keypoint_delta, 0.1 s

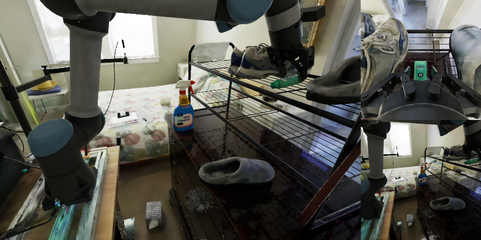R 339 125 542, 44 88 15, 31 0 -95, 60. Camera 473, -2 45 89, 100 3 0

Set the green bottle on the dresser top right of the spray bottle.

R502510501513499464488500541
